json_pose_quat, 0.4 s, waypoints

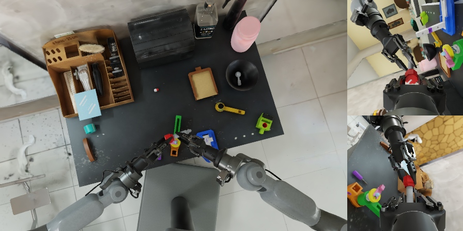R 461 97 192, 35 87 -35, 45 17 87, 30. L 446 130 196, 77 -64 4, 25 24 -94, 35. Camera 421 114 1150, 12 1 -99, 14 -99 1
{"right": {"position": [0.461, 0.097, 0.192], "rotation": [0.006, 0.299, 0.766, 0.569], "gripper": 0.030}, "left": {"position": [0.446, 0.130, 0.196], "rotation": [0.417, -0.181, 0.668, -0.590], "gripper": 0.035}}

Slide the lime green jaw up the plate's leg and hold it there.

{"right": {"position": [0.444, 0.050, 0.209], "rotation": [0.008, 0.301, 0.766, 0.568]}, "left": {"rotation": [0.417, -0.180, 0.667, -0.590], "gripper": 0.021}}
